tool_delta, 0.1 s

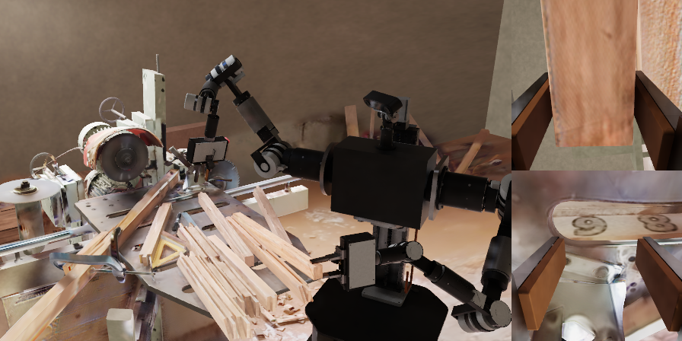R -204 738 1934, -21 97 12, -82 -11 -56, 39. L 157 739 1269, -96 2 -30, 5 100 -9, 38. Base. Head -35 31. Camera 808, 0 34 94, 100 0 0

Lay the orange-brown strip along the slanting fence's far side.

R500500500500500500501 L500495500500500501496 B500500500 E501500
